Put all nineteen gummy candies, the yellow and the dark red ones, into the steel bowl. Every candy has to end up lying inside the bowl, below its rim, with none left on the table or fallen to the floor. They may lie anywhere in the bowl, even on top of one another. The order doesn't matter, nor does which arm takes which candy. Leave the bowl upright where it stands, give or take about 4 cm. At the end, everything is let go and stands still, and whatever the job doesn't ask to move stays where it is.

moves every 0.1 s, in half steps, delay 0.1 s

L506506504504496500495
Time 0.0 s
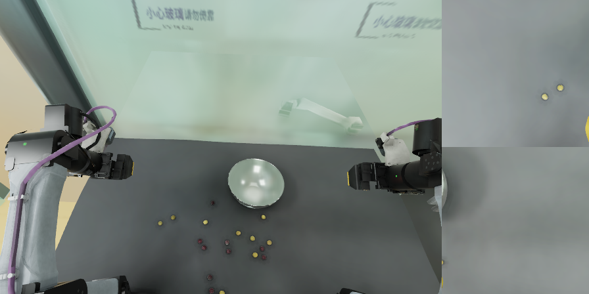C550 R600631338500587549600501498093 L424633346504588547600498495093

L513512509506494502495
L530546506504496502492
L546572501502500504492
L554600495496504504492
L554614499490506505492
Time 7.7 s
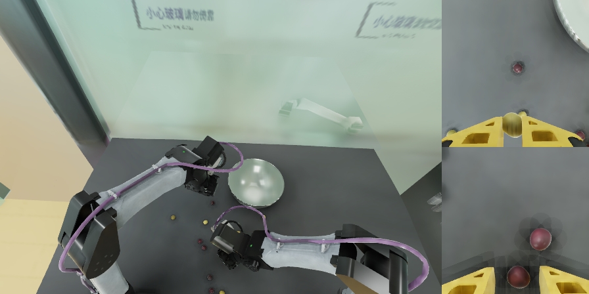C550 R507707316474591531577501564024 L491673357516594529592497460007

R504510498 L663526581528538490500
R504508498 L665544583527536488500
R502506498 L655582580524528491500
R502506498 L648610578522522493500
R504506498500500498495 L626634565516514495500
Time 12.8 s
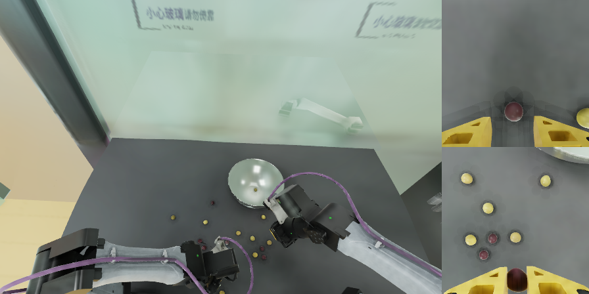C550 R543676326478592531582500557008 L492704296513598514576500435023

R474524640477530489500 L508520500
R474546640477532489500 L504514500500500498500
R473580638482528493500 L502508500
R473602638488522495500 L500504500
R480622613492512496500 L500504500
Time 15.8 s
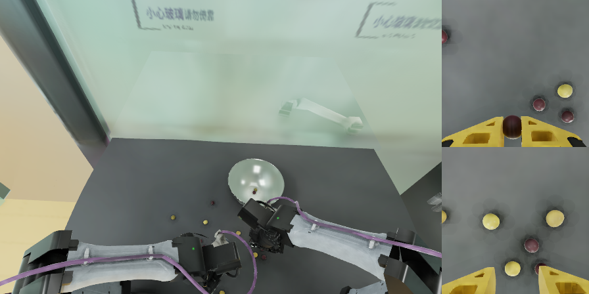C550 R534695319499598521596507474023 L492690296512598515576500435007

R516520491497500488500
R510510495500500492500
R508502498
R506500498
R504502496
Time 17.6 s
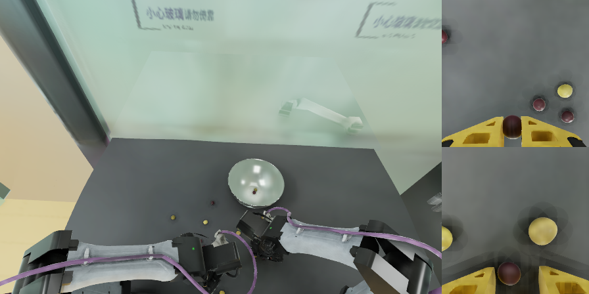C550 R538708316506598519597499474023 L492690296512598515576500435007

R492506504
R492506504
R492506504502500502495
R494506504500500502495
R498502500500500500492
R504498498498500498492
R518484493496496494492
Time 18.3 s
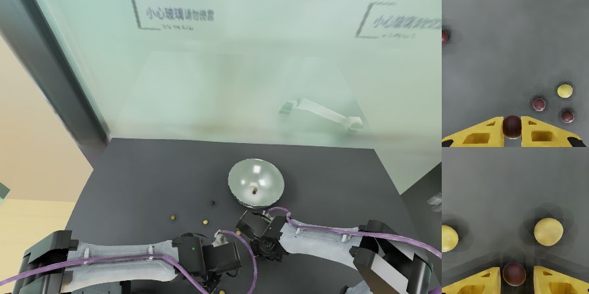C550 R537708317505598520597500474015 L492690296512598515576500435007

R529470486492494492494 L498500500500502502500
R571444482489490491495 L507496514500506502500
R609420476489484491495 L516492529500508502500
R639404476490484495495 L538476568504510500500
R652408468488480495495 L552466601508508498500
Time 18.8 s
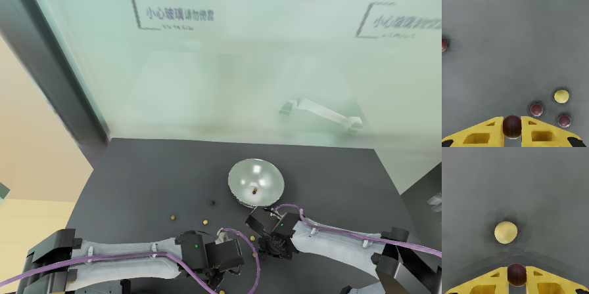C550 R546701317506598520597499475007 L495689298513598515576500435007

R648418464486482497506 L565456627512508493500
R638424462486486499500 L570454636516508491500
R595434473492492500500 L572458640517508489500
R553442485498496504500 L576462642519506487500
R516454491500492506500 L580472646521506485500
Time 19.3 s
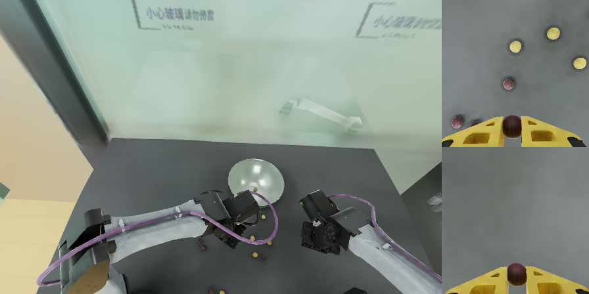C550 R573687316508598519596498470007 L510680325519595523578500437007

R500462498502492508500 L586480651523506483500
R498470496502492506500 L589500653523506483500
R496474494502492506500 L591516653523506483500
R496474496502494506500 L586550648519506485500
R494472498502494508500 L584576644515506487500
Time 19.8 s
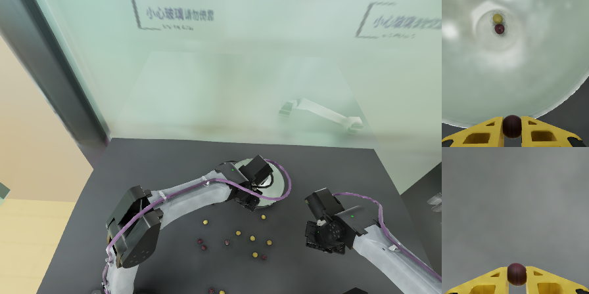C550 R575685316508598519596498472007 L526680354526590534579500439007

R496476498502496506500 L573602626510506491500
R496486498 L562614611508506494500
R498496496 L542592578506506494500
L529562554506506494500
L518524531506506494515
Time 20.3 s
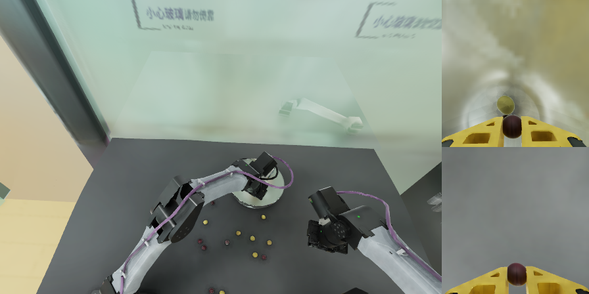C550 R574682315505598520597500474007 L536703373527590535579500439007

L513502523506504494515
L500472508504502498512
L492452494502500502500
L482412473504502500500
L476370455508502496500
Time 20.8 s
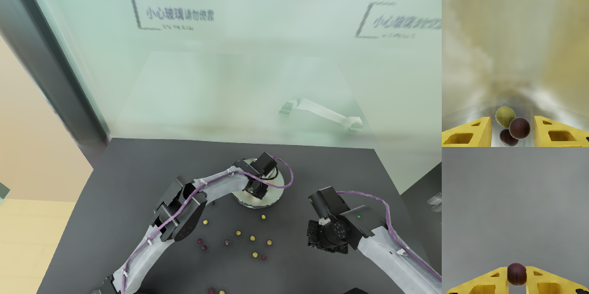C550 R574682315505598520597501475007 L537704374526590534579500439023

L468340428515508487500
L467334402521512481500
L459382382521516479500
L461428382523516479500
L460484392521512479500
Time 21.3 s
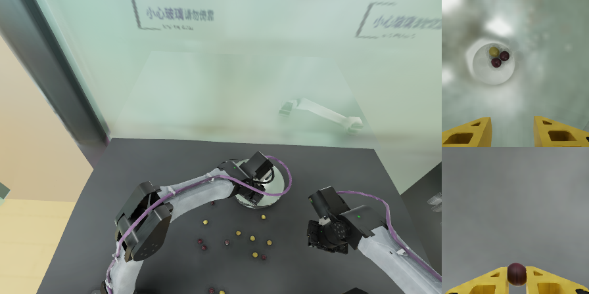C550 R574682315505598520597501475007 L529681356534587536574498433023

L467512404521510479500
L472546421519506481500
L476566435517502483500
L480562461511500489500
L483550481508498496500
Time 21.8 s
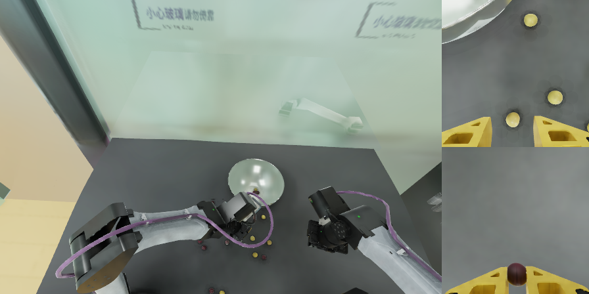C550 R574682315505598520597501475007 L518694332539586534568498426023

L498510504512496493500
L505498512512496493500
L501498510510496495500
L496500508508496496500
L496500506508498498500
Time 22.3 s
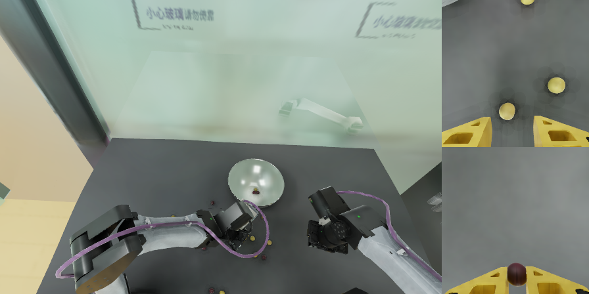C550 R574682315505598520597501475006 L518697330540585535568498426023

L494502506508498498500
L494500504506498498500
L498496504
L502492504
L502492502
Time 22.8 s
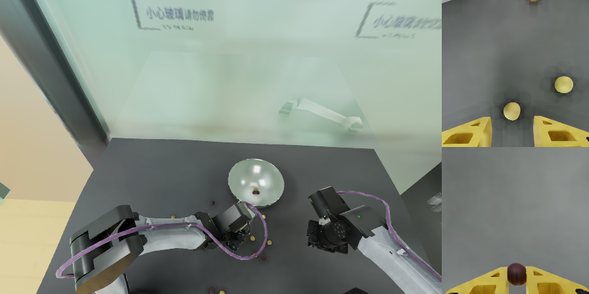C550 R574682315505598520597501475006 L517699331540584537569500427023

L502492500
L500494498
L500494498
L500496498
hold
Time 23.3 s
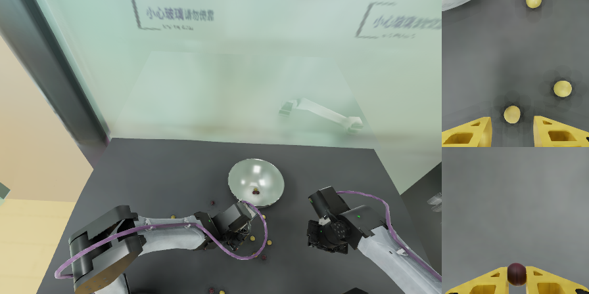C550 R574682315505598520597501474006 L517698331541583538569500427023

hold
hold
R489498519502498502500 L500500500
R476496537504496502500 L504498502502500498500
R444488577504476502500 L506506506
R418480609506458502500 L510516507504500496500
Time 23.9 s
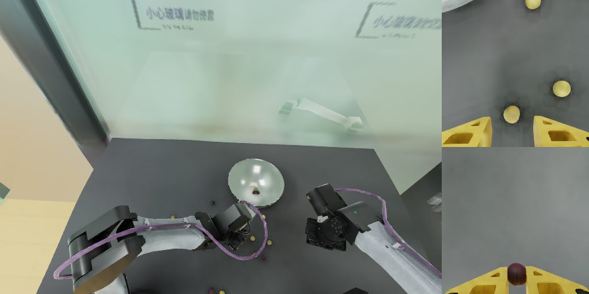C550 R573682318505598518597500475006 L517698331541583538569500427023

R397476634508434502500 L508534508
R390478640508420504500 L504552506
R388492640508416504500 L500562504
R386508640508416506500 L498564502498500506500
R385544636508430506500 L498550502
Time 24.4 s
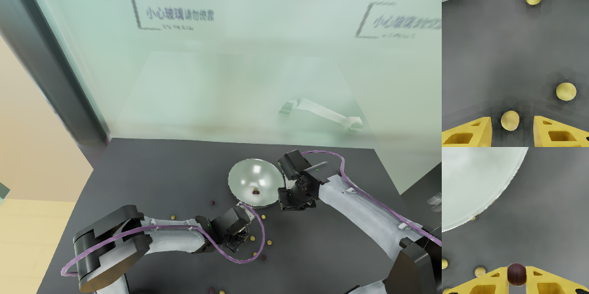C550 R555678346499598522599499511006 L517702331543581539569499427023

R385572634508444508500 L500540504498500504500
R396604614504464508500 L498534502
R407620597503480510500 L496532500496500506500
R433600562500490508500 L494530500496500506500
R452576537500492506500 L494528500496500506500
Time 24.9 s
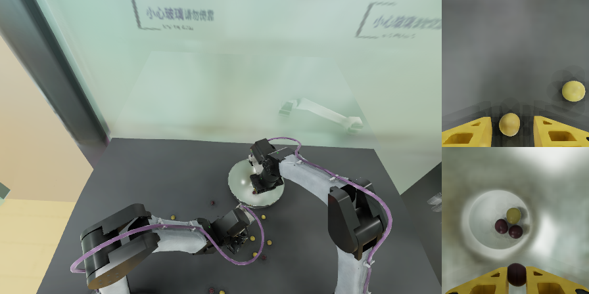C550 R538697369494598521594499535006 L518705332543581539569499427023

R471536514500494506515 L494528500496500506495
R480516503500494506515 L494528498496500506495
R495484482496496502512 L490528497496500508492
R506460466492496498500 L490522495495502510492
R512420435492490498500 L482500497495506510493
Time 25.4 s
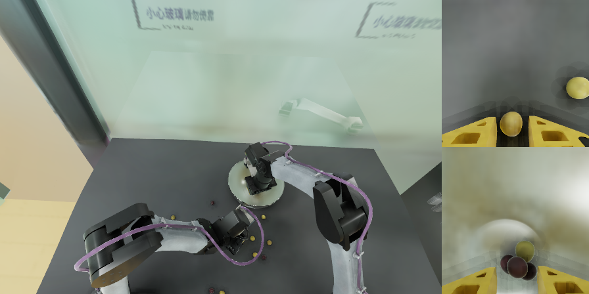C550 R536703372494598520594499535022 L517707331542582538569499427015

R515378409492486500500 L474484499495510510494
R516356381496468504500 L445456523493514510495
R518368355496452502500 L419428549492516508495
R523418332494440500500 L398406576494514502495
R521454327494436500500 L396400582494516500495
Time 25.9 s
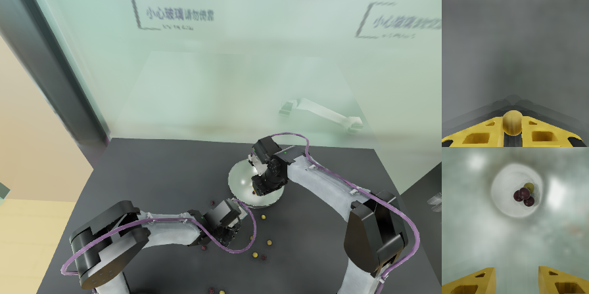C550 R538680358490597524588498547023 L507703338537585537568502427007

R517512337498440502500 L402402581494514498506
R508548355502446506500 L410402579496512496500
R504594392500460506500 L437408560500508494500
R494616432502474508500 L464414544504504492500
R494600460498484506500 L493436516502508492500
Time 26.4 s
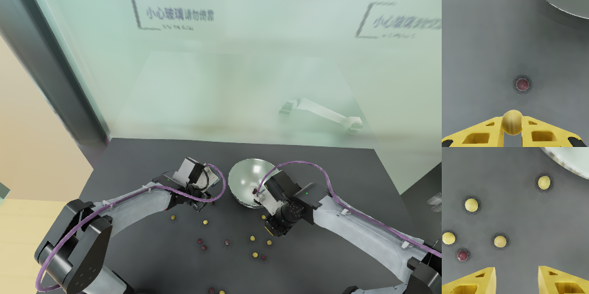C550 R544686328487598517571498570023 L486687358536585540572503430007

R498574470496490504500 L506454500500508492500
R491536488498492506500 L506466494500508492500
R489524491498492506500 L504468496500506492500
R491518488496492504500 L506466498502506492500
R493516484496492504500 L504466498502506492500
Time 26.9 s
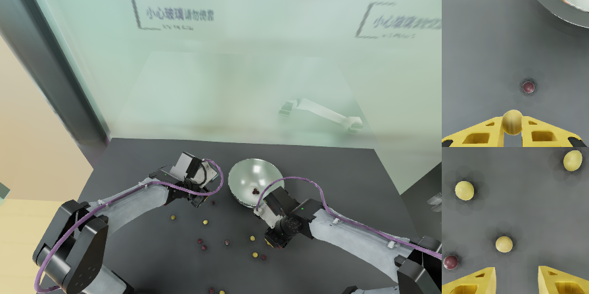C550 R545696325487598516569497572023 L486684359537584539570502429007

R495518482494492502500 L506468500502504494500
R495518482494492502500 L506476502502504496500
R495514484494494502500 L504490502
R495508490
R498504496 L498504498
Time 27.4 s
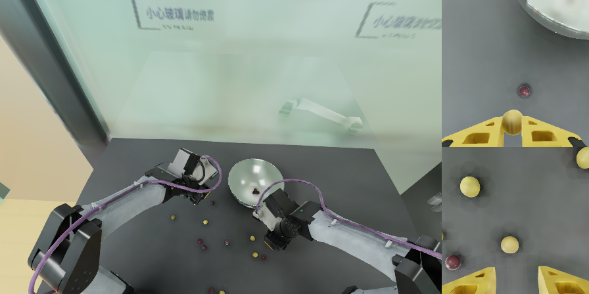C550 R545698323485598514567499574023 L487680359540583539569501427007

hold
hold
hold
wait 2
R494510506504500502500 L510500507498494502500
R487520511506500506500 L521498511494488504500
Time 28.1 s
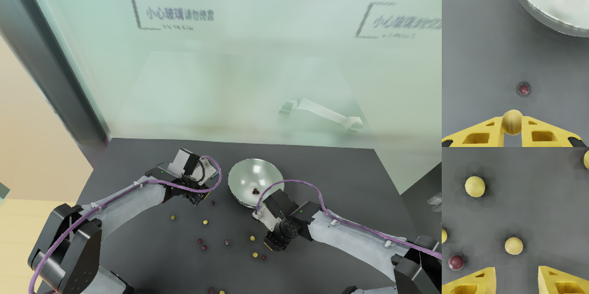C550 R544698323484598514567500575023 L487680359540583538568500427007

R486534509506500506500 L564498527490480507500
R486542509504500504500 L598508539485472511500
R488538505 L631534545483470515500
R490530505502500502500 L637552549481466517500
R494520502 L633582551485470517500
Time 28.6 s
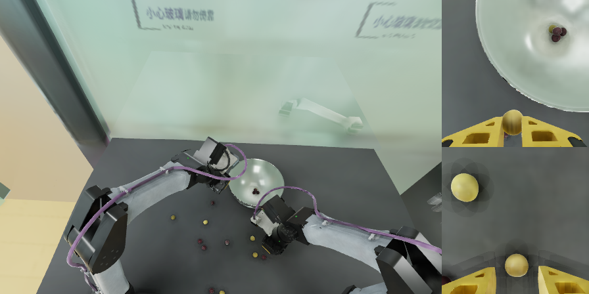C550 R544706322484598513566500575023 L507675367539584538572498431007

R496514504502502502500 L631606553489472515500
R498508502 L617632546495480512500
R498506500500502500500 L609648544498486508500
R498506500 L572628526500490508500
R500506500 L547600521502492506500
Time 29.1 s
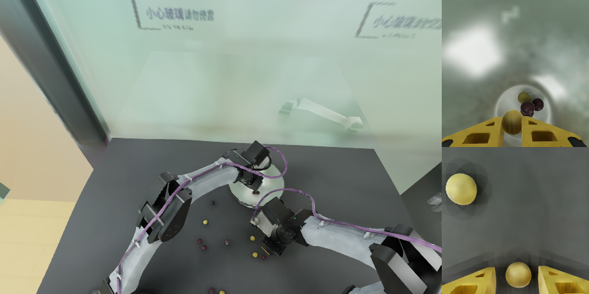C550 R544708322484598514566500575023 L534694377533588536577497436007

R500506498500502500495 L523558513504492504515
R500506498498502498495 L515532511506492502515
R504504494498502498492 L498500498504492504511
R509502489496500494492 L483480485500494506500
R519488483492496492493 L458446458496490508500
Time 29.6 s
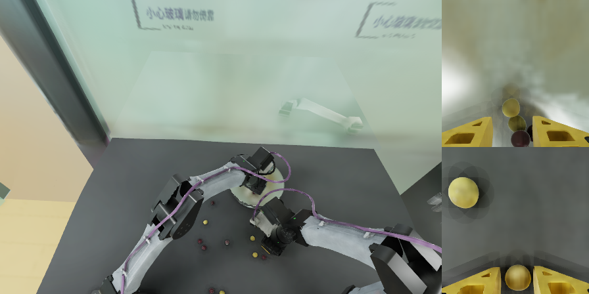C550 R543708322483598514565501576015 L537701378531588535577498437022

R529474474487494489494 L434410432495486510500
R555438481485490491495 L411386405491474511500
R580402490486488493495 L400382391489466513500
R591372517496494498495 L389412376483458515500
R588364529500496502495 L381444366477452519500
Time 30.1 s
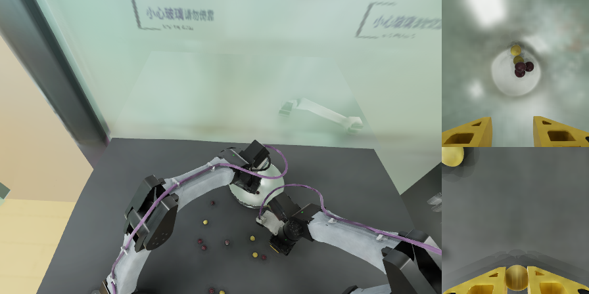C550 R551702322486599509564502577008 L525680365528590534583495444023

R563388525504498502506 L372478361473448522500
R541412518504500502500 L372492363473446522500
R518442501 L377514367477446517500
R510458495 L383528372481448513500
R508468494 L398562385485456511500
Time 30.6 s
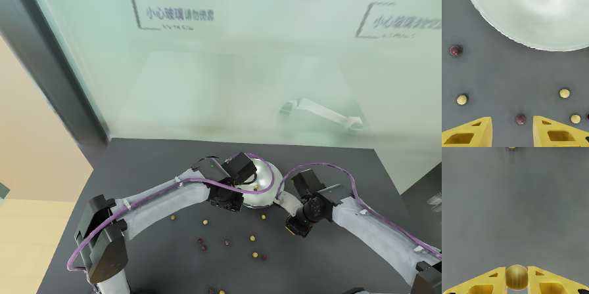C550 R559687330485598514566500575008 L506671339517595526594492468023

R508470494 L413586403488462507500
R506470498 L434620428494474508500
R506468498 L455638450500482504500
R504472500 L468618470502490508500
R502482498 L471590482503494510500
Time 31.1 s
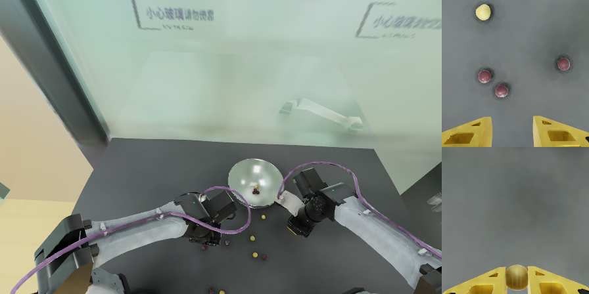C550 R560684329485598513565500576008 L489690319507598517598496483023

R502494496 L488548497504496506500
L490534501504496508500
L488526499504496508500
L484528497503496510500
L482528495503496512500
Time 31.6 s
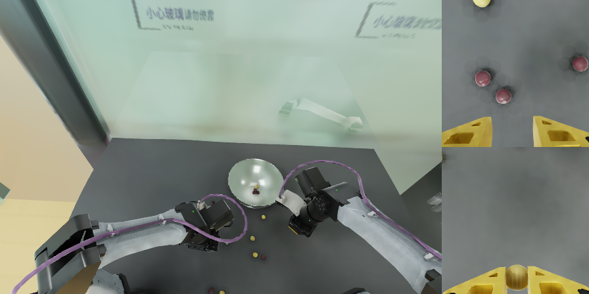C550 R560683329484598513565500576008 L489695319509598518598494483023

L480528493501496512500
L482524495501496512500
L486516499502498508500
L492506502
L496502502
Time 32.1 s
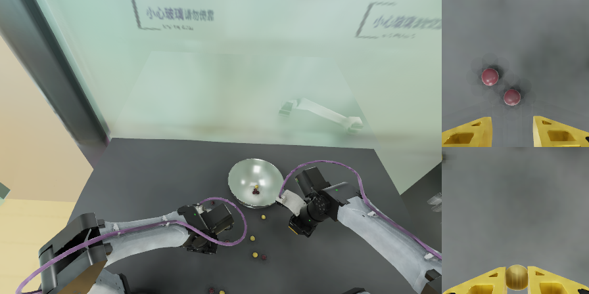C550 R560683329484598513565500576008 L487698318504598518599498485023

hold
hold
hold
hold
R493494516500508500500 L508510502502500498500
R486488529500514500500 L516520505504500494500
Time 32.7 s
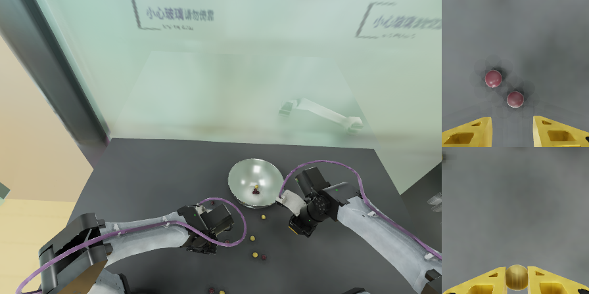C550 R560683329484598514565500576008 L486698318504598519599499485023

R462478572500536502500 L514536505
R443478601498556500500 L510548503
R425496628498572500500 L506544502500500498500
R417512639500580502500 L504534500500500500500
R417552639502570500500 L504522500
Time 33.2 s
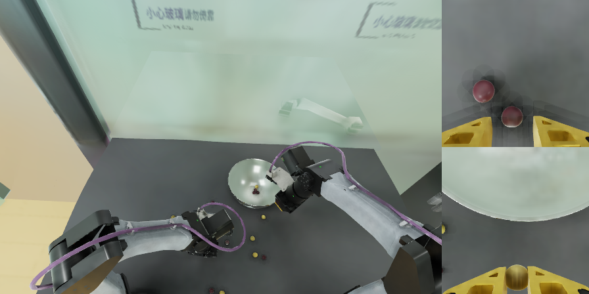C550 R550677347484597519581502559008 L487706318504598519599499485023

R416584641506556500500 L502518500500500500500
R427616622508534498500 L498512498
R436632604508516496500 L498508498
R460610568506508496500 L498504498
R472584546506506494500 L498504498
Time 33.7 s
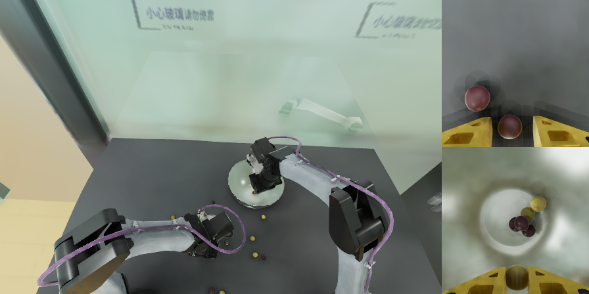C550 R536695368489597520592503539008 L487708318504598519599499484023

R485548525504506494514 L496504498498500502495
R491528513504506494513 L496504498498500502495
R500502492498504494511 L492502494496500504492
R507480474494504492500 L490498493496502504492
R505444448494502492500 L481484491492506508493
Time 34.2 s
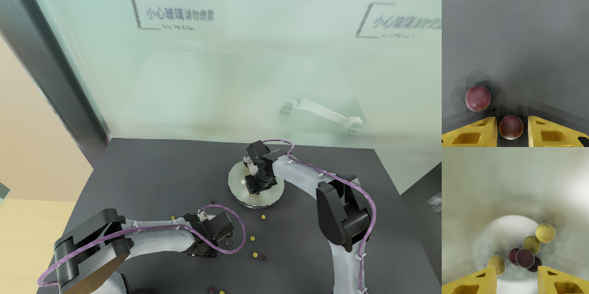C550 R535701371490597520593502538023 L487708318504598519599499485014

R504406424494500492500 L474468493491510511495
R497380400500492494500 L453434517491512511495
R495378380500484496500 L438400541490514509495
R496414358498478494500 L438372572494508500495
R500450346496474492500 L444362577496506494495
